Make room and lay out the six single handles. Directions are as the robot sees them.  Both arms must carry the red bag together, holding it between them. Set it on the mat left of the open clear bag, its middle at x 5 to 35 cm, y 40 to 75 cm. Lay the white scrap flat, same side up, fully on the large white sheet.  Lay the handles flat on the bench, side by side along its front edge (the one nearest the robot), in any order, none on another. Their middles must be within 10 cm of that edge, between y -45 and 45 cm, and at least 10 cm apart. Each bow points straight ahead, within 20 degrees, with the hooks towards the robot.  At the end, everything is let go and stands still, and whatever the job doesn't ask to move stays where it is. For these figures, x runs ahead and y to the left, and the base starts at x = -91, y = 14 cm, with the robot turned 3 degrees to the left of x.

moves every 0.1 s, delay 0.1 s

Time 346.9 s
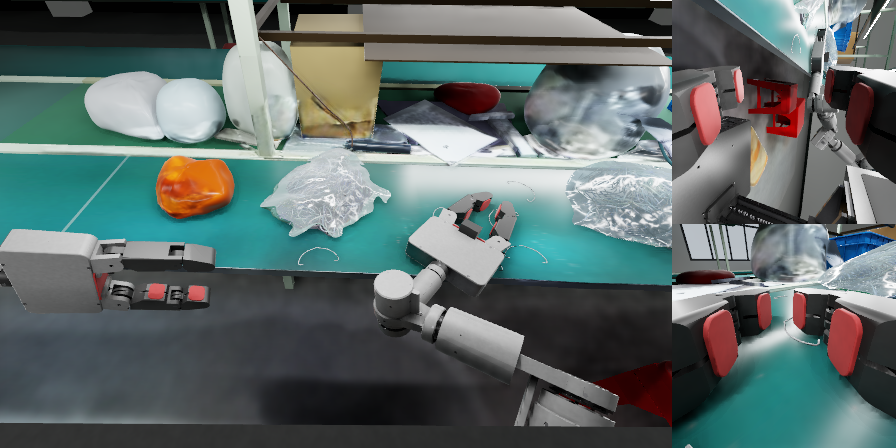C545 R604638401569503572572501431012e579613281 L436631340593533518533406501106e340605254 E500546

R500500500500500500514
hold
hold
R500500500500500500515
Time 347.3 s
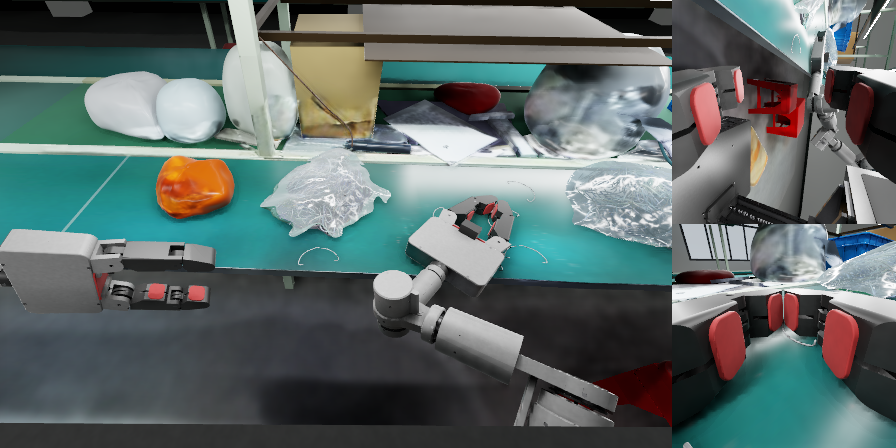C545 R604638401569504572572501431035e578613281 L436631340593533518533406501106e340605254 E500546

hold
hold
R500500500500500500517
hold
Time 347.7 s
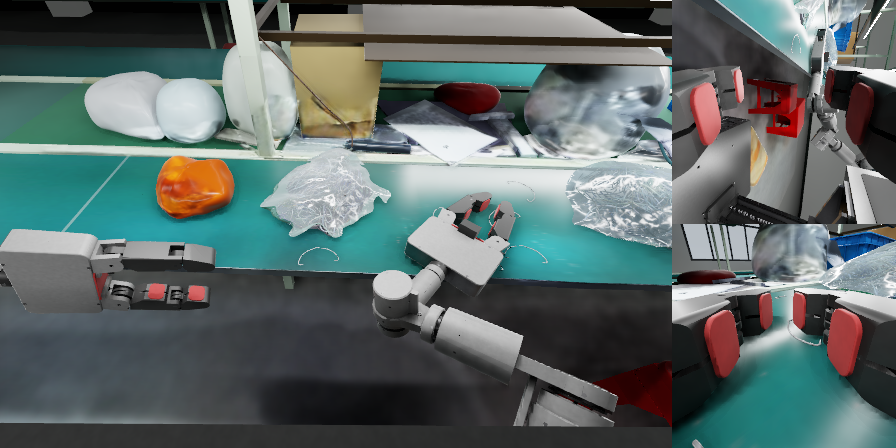C545 R603638401569504572572502431022e578613281 L436631340593533518533406501106e340605254 E500546

R500499500500500500506
R500499500500500500509
hold
R500500500500500500511
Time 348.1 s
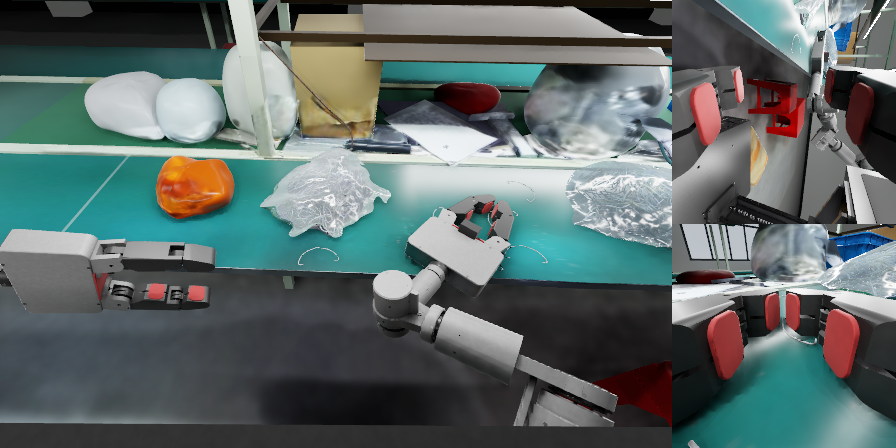C545 R603638401569504573573502431034e578613281 L436631340593533518533406501106e340605254 E500546

hold
hold
R499501500500500500513
R502503500500500500507
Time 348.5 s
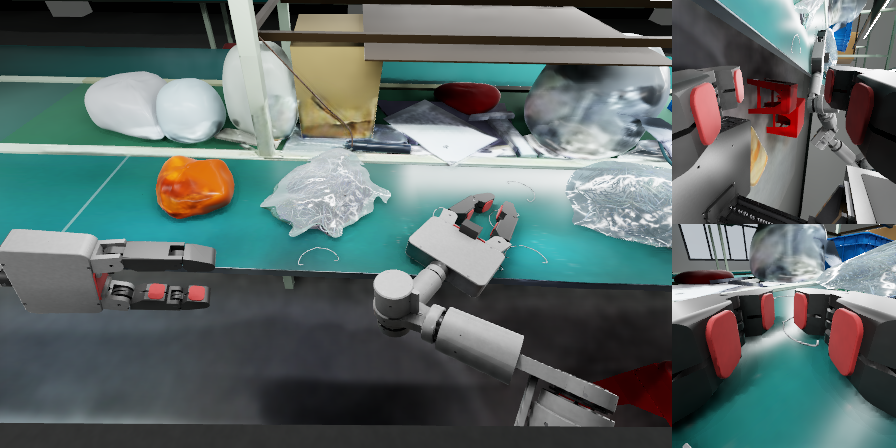C545 R604638401569504572572502431034e578613281 L436631341593533518533406501106e340605254 E500546

hold
R499500500500500500516
hold
hold
